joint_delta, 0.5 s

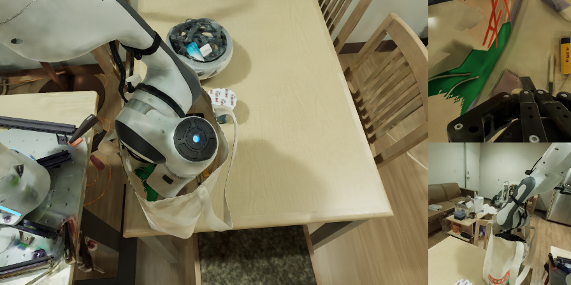R joints 17 16 -18 -144 35 143 52, 398 22 116, -18 26 -95, 98 15 -15, 0. Camera 479 -295 852, 2 47 -88, 100 -6 -1

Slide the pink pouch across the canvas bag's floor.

R527590487529452550544499
